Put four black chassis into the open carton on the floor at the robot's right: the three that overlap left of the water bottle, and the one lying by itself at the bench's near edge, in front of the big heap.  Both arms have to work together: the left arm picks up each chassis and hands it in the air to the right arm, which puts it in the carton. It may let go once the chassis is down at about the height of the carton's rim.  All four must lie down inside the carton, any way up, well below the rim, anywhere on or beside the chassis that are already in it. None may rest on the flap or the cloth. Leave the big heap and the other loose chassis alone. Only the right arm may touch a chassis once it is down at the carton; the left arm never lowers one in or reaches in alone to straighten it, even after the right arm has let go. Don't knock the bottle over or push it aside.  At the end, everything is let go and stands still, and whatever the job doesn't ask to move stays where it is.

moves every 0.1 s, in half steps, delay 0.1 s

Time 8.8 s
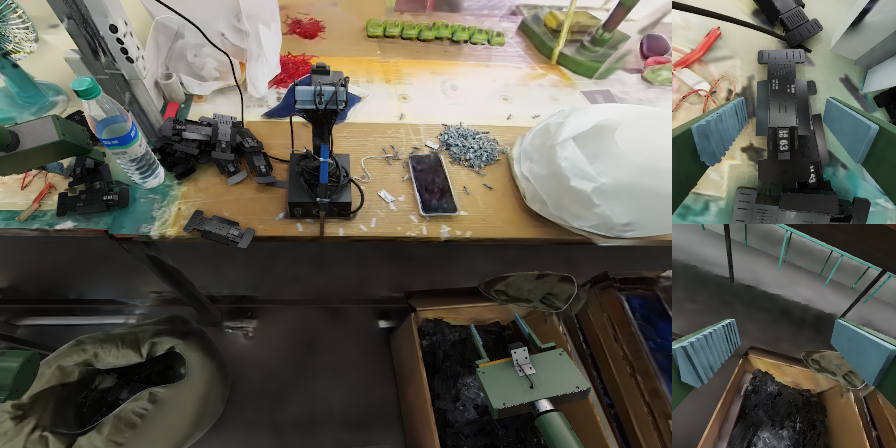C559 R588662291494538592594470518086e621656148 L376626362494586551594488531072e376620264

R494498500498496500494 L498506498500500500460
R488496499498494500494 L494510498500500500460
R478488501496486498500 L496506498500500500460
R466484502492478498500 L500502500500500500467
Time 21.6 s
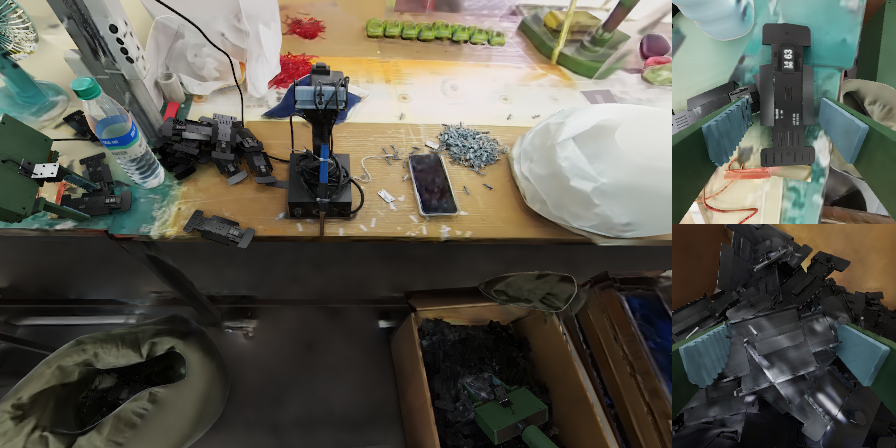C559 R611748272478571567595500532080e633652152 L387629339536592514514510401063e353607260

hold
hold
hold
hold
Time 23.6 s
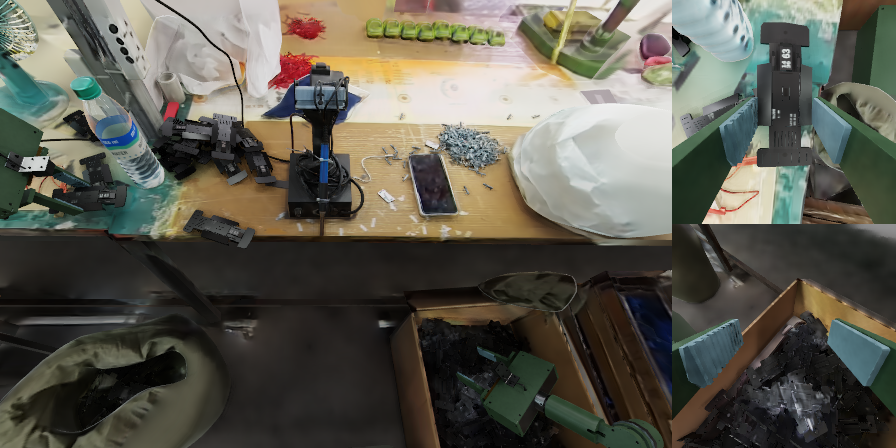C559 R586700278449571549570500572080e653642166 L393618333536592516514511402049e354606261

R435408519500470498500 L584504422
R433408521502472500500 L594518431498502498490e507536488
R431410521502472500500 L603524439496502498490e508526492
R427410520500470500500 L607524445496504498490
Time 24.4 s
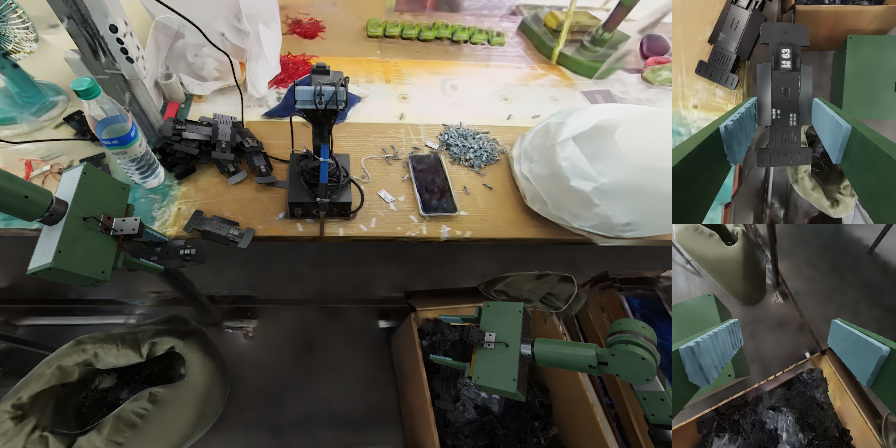C559 R555663285434572523532500595080e647647210 L437627308537593507510504401049e368618263

R417416520502470500500 L612524462492504502490
R417416520502470500500 L614522462492504500490
R415418518502470502500 L614522462492504500490
R413420516500472502500 L614522462492504502490
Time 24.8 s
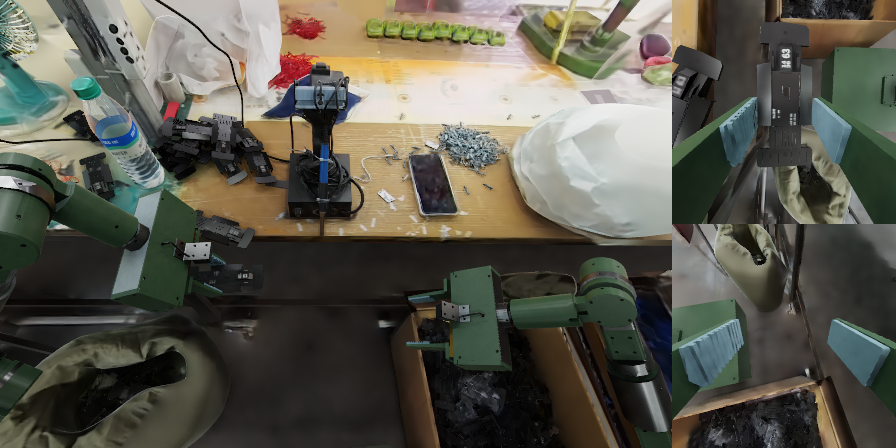C559 R537646289430571508510499599080e633646236 L461631300537593501508498400049e383619266

R405440513500474500500 L612520464492504502490e580498512
R397458511502478500500 L610520465494504500490e578498508
R406480505502488500500 L589516472496502500490
R416500500 L573512476494502502490
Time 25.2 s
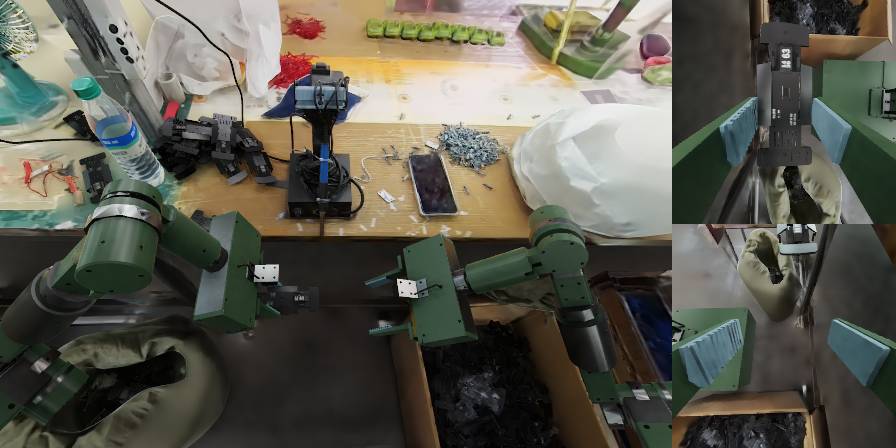C559 R517637291430571497495499600080e617642254 L484635292536593496505494400049e398620268

R434510497e441514509 L549508484
R448514495e452516500 L528504491
R466508498 L512502497
R482506499
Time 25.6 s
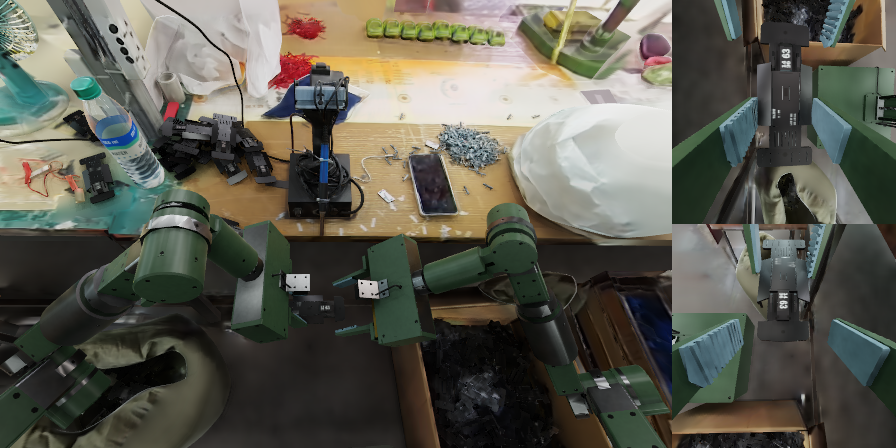C559 R505639291430571497494499600080e607643257 L491637290535593494505492400049e405620268

R490502500 Le508508494
Le508508494
hold
hold
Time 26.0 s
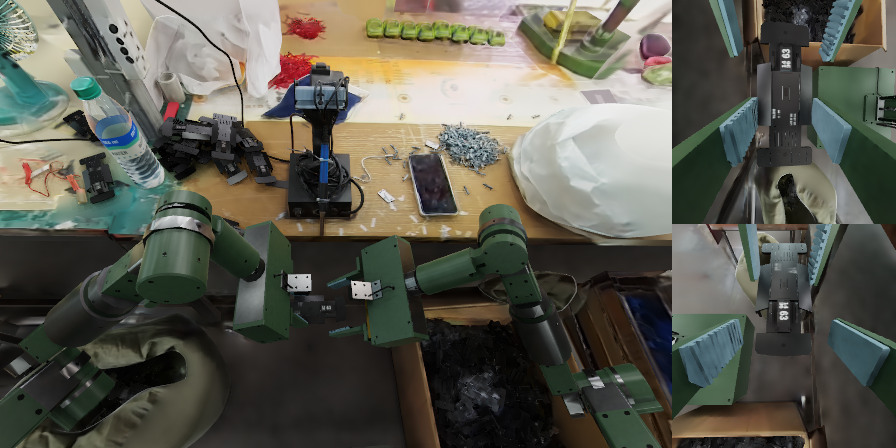C559 R505640291430571497495499600080e606643257 L491637290535593494505492400049e406620268

hold
hold
hold
hold
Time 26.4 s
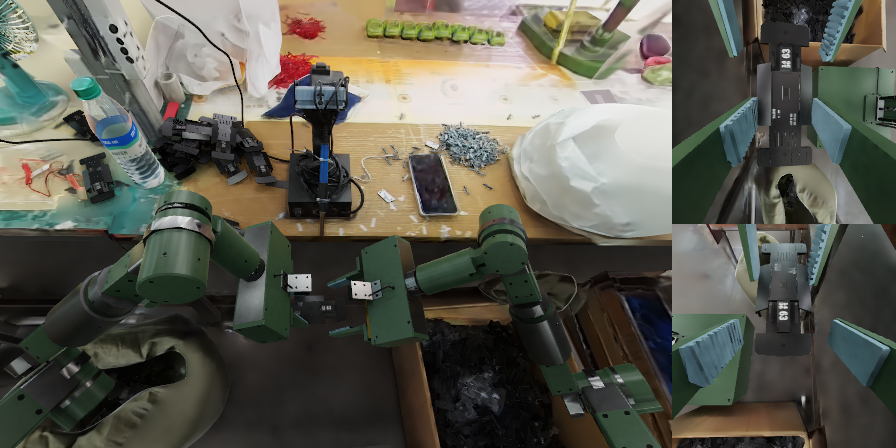C559 R505640291430571497495499600080e606643257 L491637290535593494505492400049e406620268

hold
hold
R504502498500500500460
R506504496500500500460
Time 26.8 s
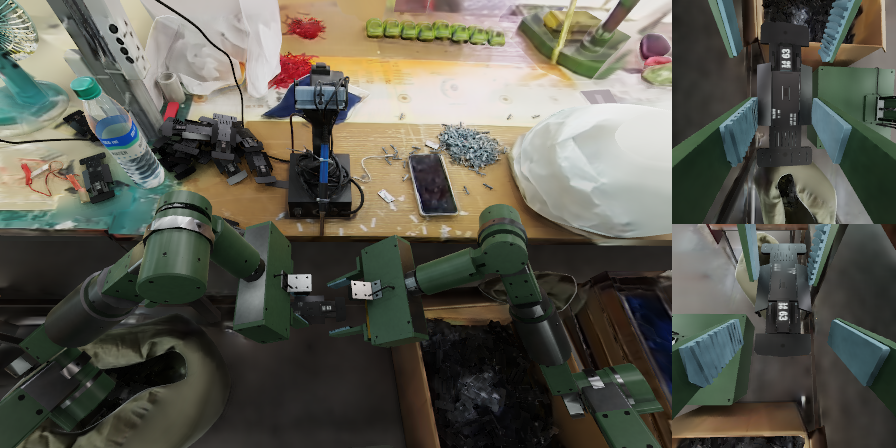C559 R505640291430571497495499600064e606643257 L491637290535593494505492400049e406620268

R502504498500500500460
R500502500500500500470
R500500500500500500472
R500500500500500500472
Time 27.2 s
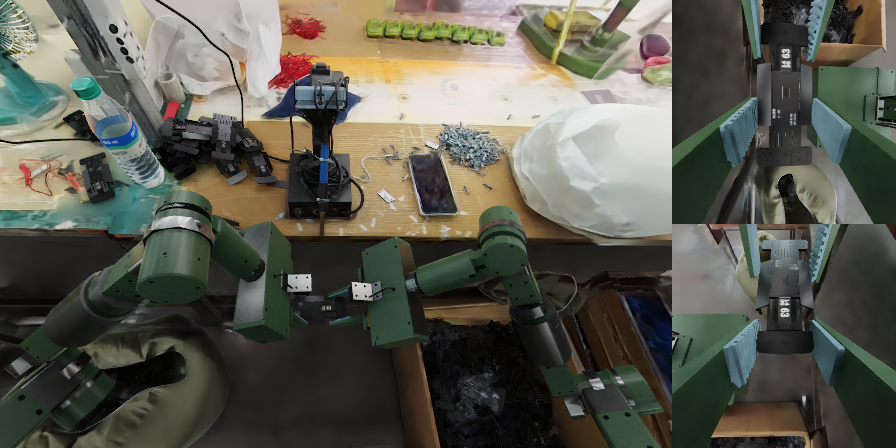C559 R505640291430571497495500600043e606644257 L491637290535593494505492400049e406620268

R500500500500500500472
hold
hold
hold
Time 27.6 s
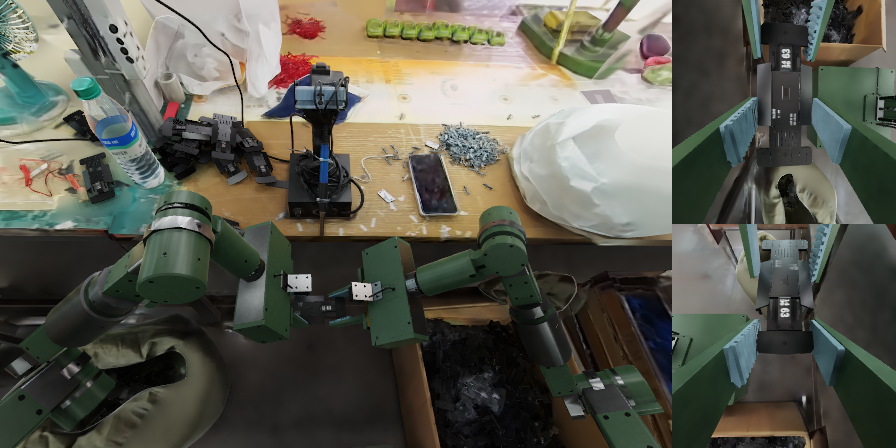C559 R505640291430571497495500600043e606644257 L491637290535593494505492400049e406620268

hold
hold
hold
hold
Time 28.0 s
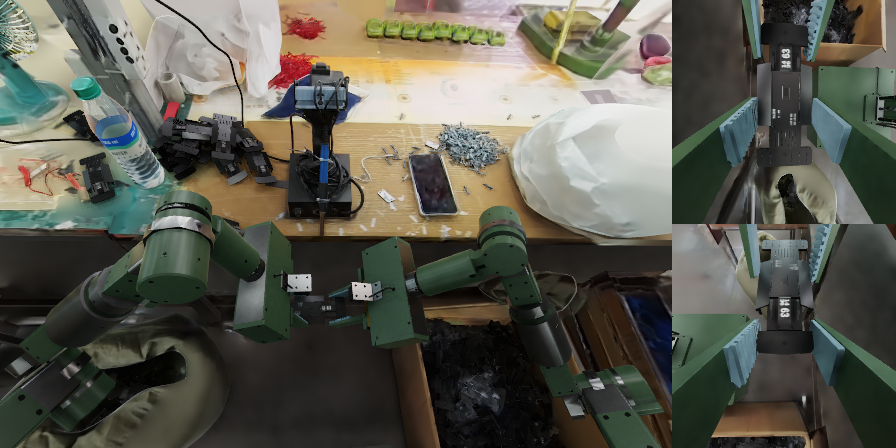C559 R505640291430571497495500600043e606644257 L491637290535593494505492400049e406620268

hold
L500500500500502500522
L500500500500502500522
L500500500500500500515
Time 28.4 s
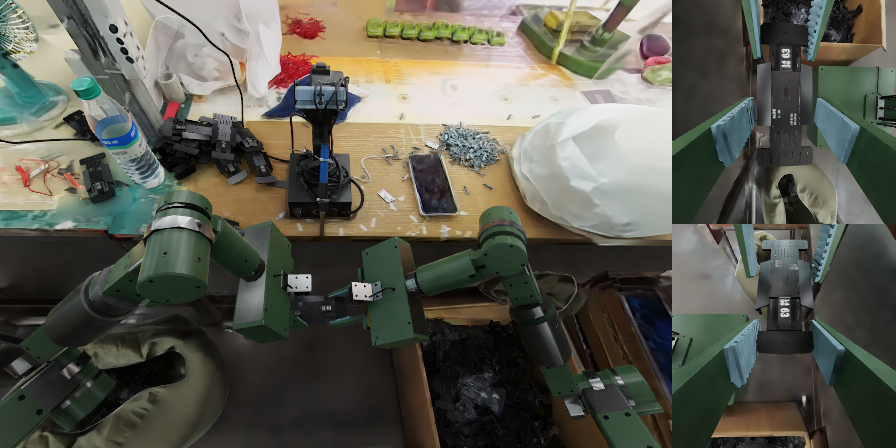C559 R505640291430571497495500600043e606644257 L491637290535593494505492400070e406620268

hold
hold
hold
L496488502
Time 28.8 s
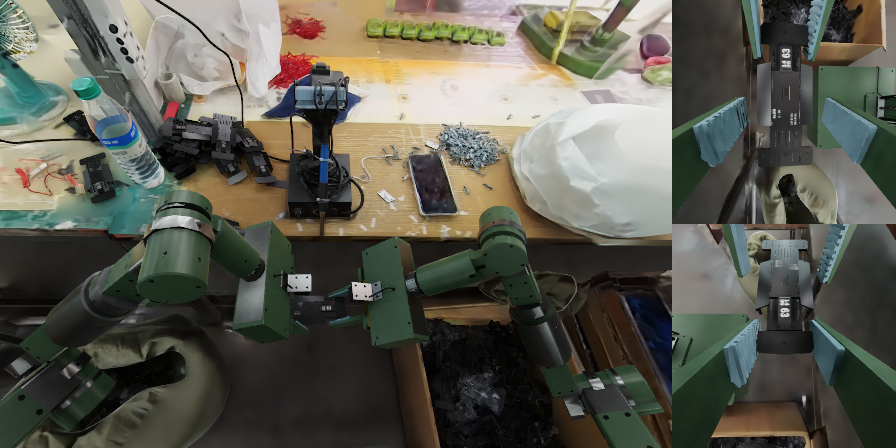C559 R505640291430571497495500600043e606644256 L491637290535593494505492400070e406620268

L490474502
R512506497500504500490 L469454510500496498500
R522514493500506500490 L449442521502494498500
R549532486500514500490 L430456535506472496500
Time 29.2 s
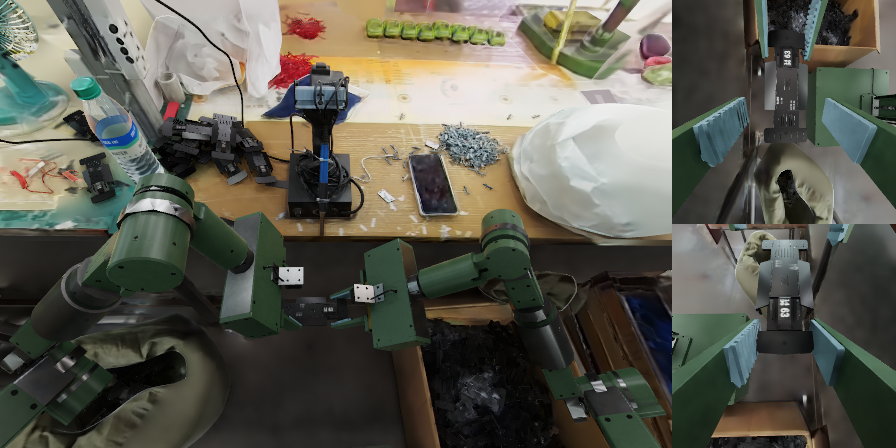C559 R507642290430571498497499600043e610646252 L485629292536593495507492401070e402618269

R569548481500520500490 L420472544510452495500
R587562474500524500490 L414486548510448495500e420510490
R600568471500528500490 L413494550510446495500e421512484
R606572469498530500490 L411498552512446495500
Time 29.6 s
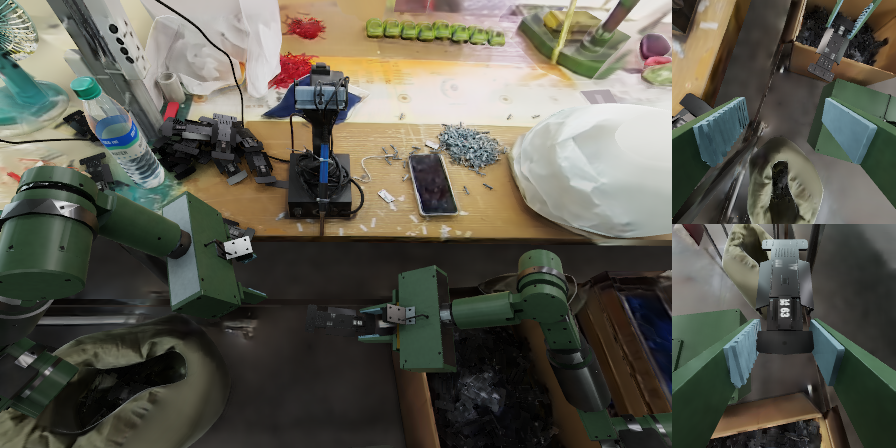C559 R525653285430571511515499599043e625652234 L467624303538591517545498411070e389619268

R604572469498530500490 L413498550512448495500
R604574467498530498490 L412498548510448493500
R602576467498530498490 L412496548510448493500
R602580465498530500490e562478343 L413496550510448495500
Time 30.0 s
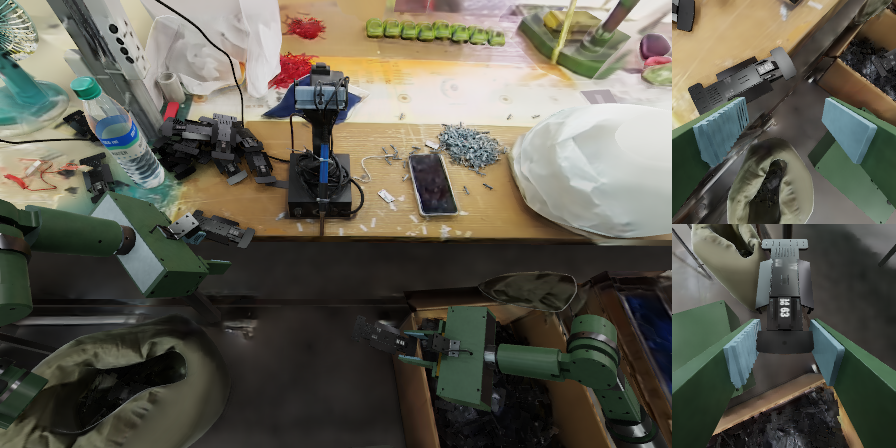C559 R546668278434571527537499593043e643652203 L448623313531587539576502435070e377623263

R600580465498528500490e550468346 L414496548510448495500
R596582463498528498490 L414496548510446495500e463508482
R594584461498530498490 L414496548510446495500e467506484
R592590459496530500490 L412496548512448495500
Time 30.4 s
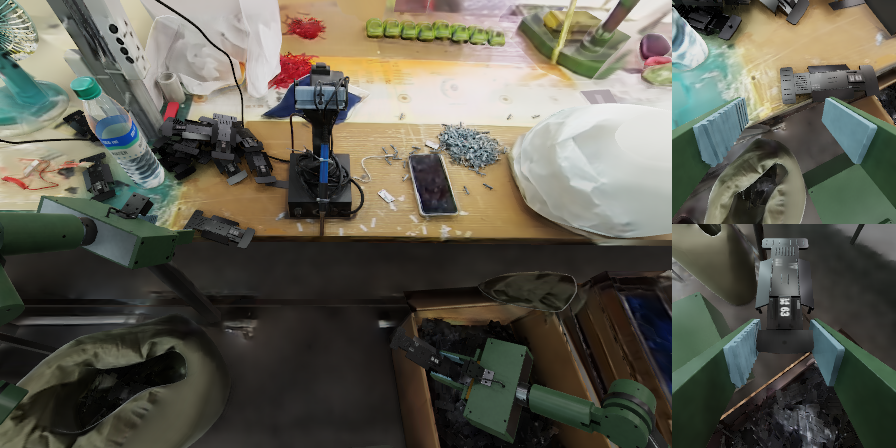C559 R567685272442570541556499583043e652644173 L429622324515582556596502472070e371625259

R590588462498530500490 L412496548512448493500
R586590462498528500490 L412496548510448493500
R582592464498528500490 L412496548510446495500
R578596464498530500490 L416494544510448495500
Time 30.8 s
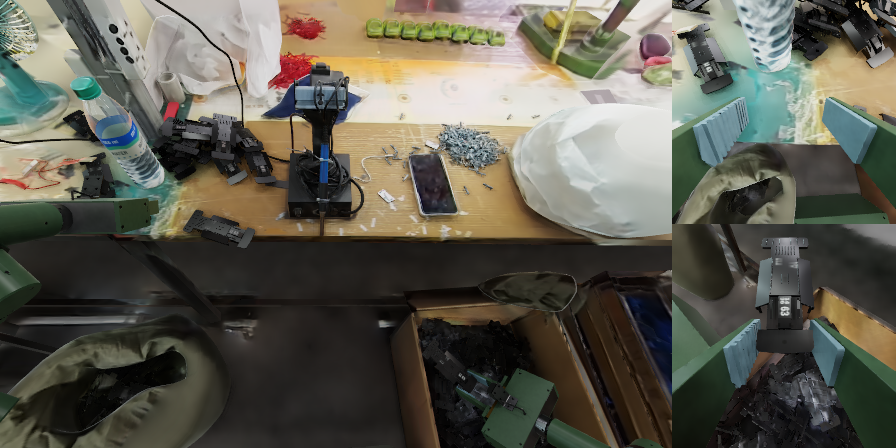C559 R586704265452571552573499569043e653636153 L410620335495576565599497512070e368627257

R576598464498530500490 L418494544510450495500
R570600465498530502490 L432496537508460496500
R566602465500530502490 L447496527506468496500
R558604465498528500490 L465498518504478496500
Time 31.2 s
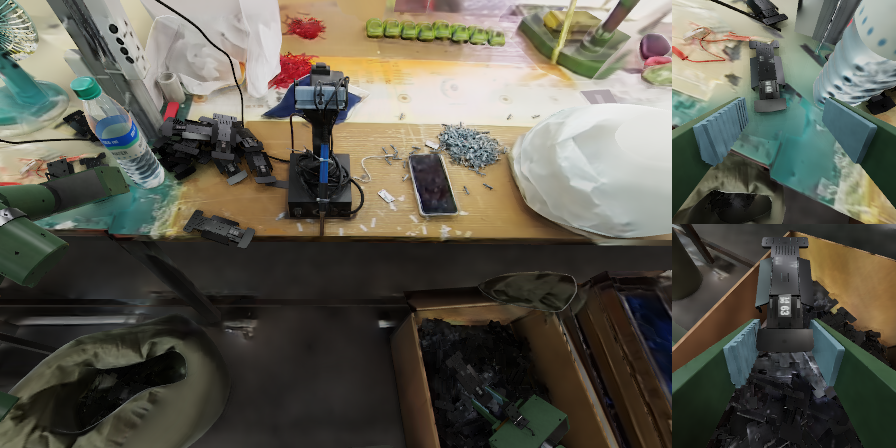C559 R602725258465570562586499551043e647636143 L394620342476572565590492543070e368627257

R550602470498528502490 L479498511502488498500
R537586478500524502490 L492498506
R527570481500520502490
R515546487500514502490
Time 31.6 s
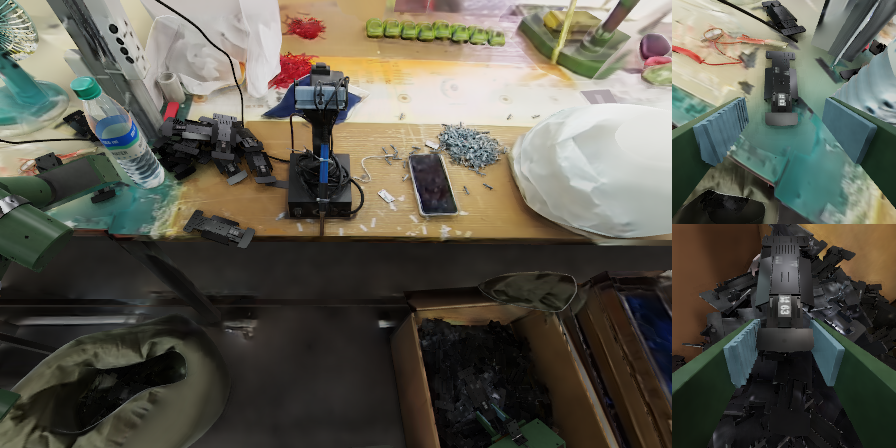C559 R611744252476571566593498536043e638641139 L392620344473572564588491547070e368626258

R508526494500510502490
R502512498
hold
hold
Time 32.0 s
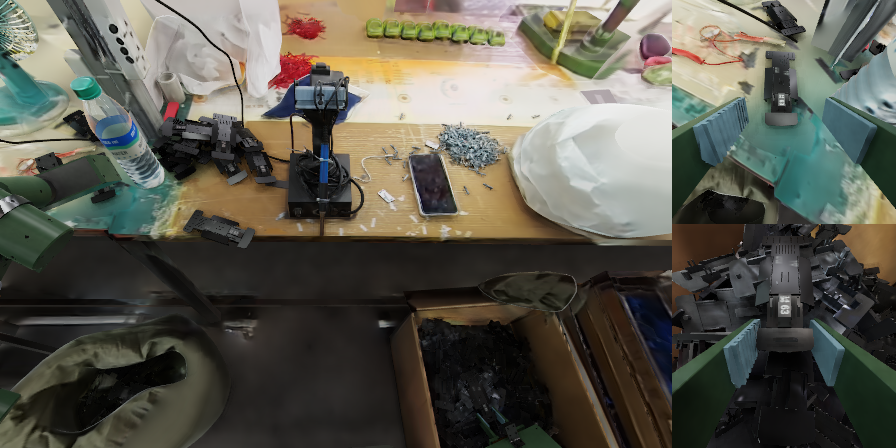C559 R612748251478571567595499532043e631644137 L392620344473572564588491547070e368626258

hold
hold
hold
hold
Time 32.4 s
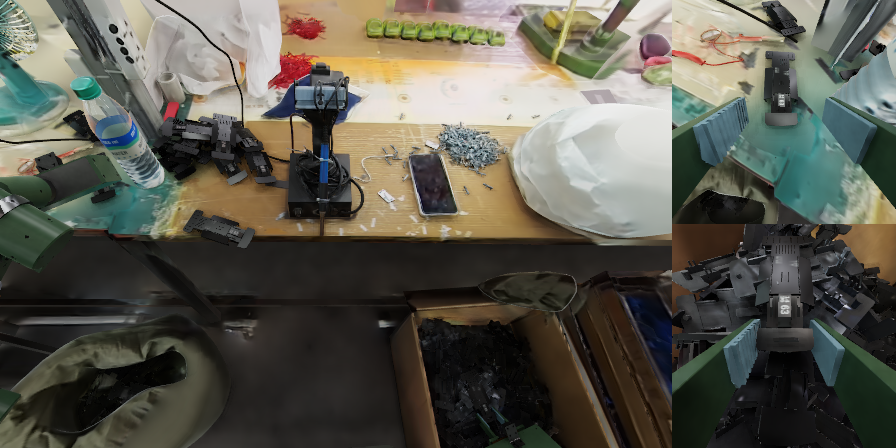C559 R612748251478571567595499532043e631644137 L392620344473572564588491547070e368626258

hold
hold
R500500500500500500538 L500504500502500504500
R500500500500500500538 L498508502502498506500
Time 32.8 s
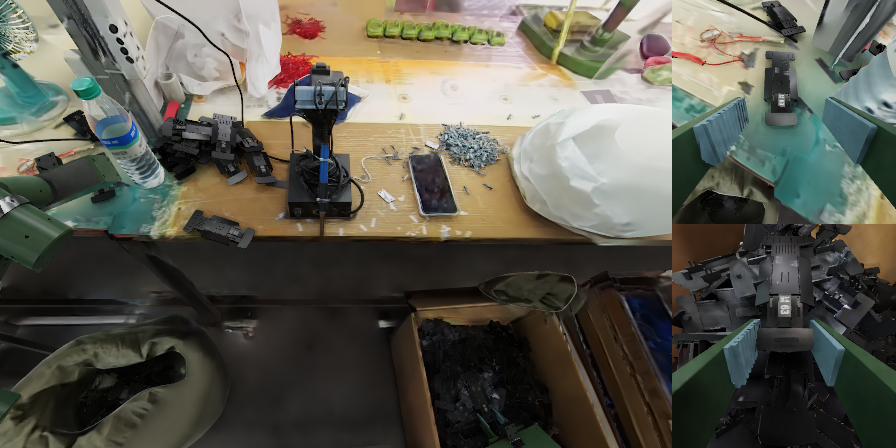C559 R612748251478571567595499532053e631644137 L392619344472571565588491547070e368626258

R500500500500500500526 L498508502502498506500
R500500500500500500507 L500508502
L500508502502500506500
L498508502504500506500
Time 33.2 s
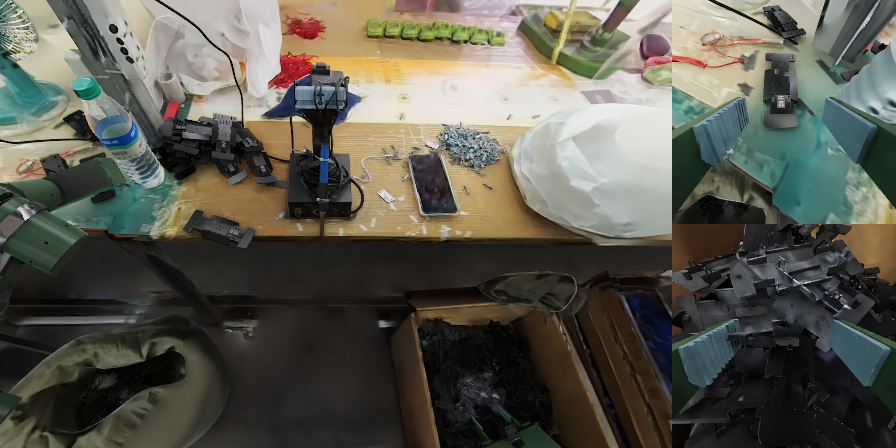C559 R612748251478571567595499532080e631644137 L392621344469569566588494548070e368627257

L498510502502498506500
L498510502502498506500
L500508502502500506500
L498510502502500506500
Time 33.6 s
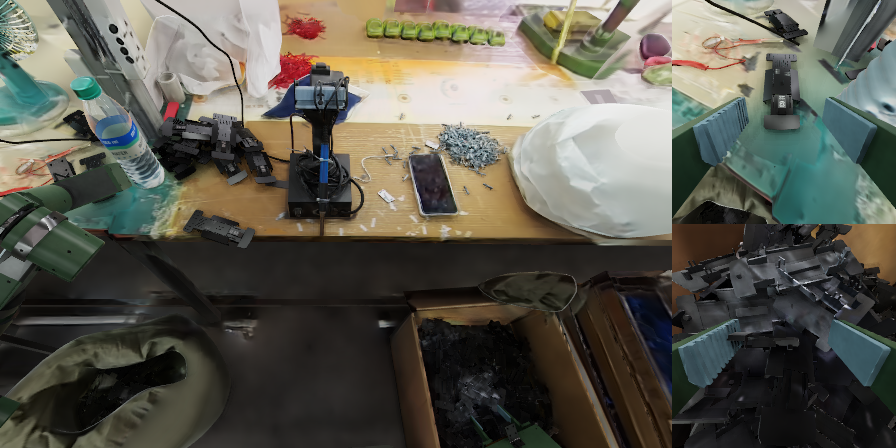C559 R612748251478571567595499532080e631644137 L392623345465566566587497548070e368628256

L498510502502498506500
L498508502
L500508502500500502500
L500508502
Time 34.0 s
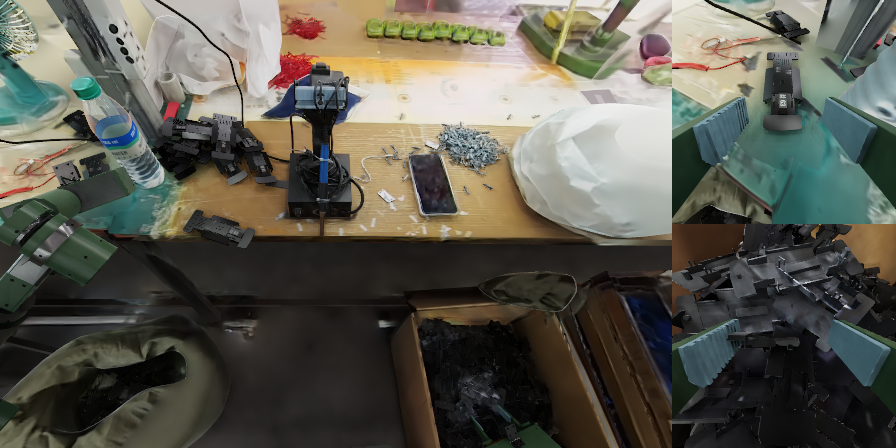C559 R612748251478571567595499532080e631644137 L391625345463565567587500549070e368629256

L498510502
L498508502502500502500
L498508502
L498510502
